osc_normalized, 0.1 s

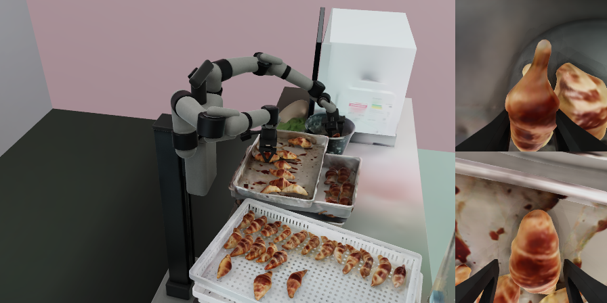R 311 -7 274, 0 0 -100, -17 99 0, 59. L 565 372 170, 28 -15 -95, -96 -4 -28, 36. Base. Camera 565 -1492 1318, -22 79 -56, 96 27 0

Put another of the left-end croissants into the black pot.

[0.001, -0.004, -0.019, 0.000, 0.000, 0.000, -0.34, 0.004, -0.003, -0.017, 0.000, 0.000, 0.000, 0.23, 0.000, 0.000, 0.000]
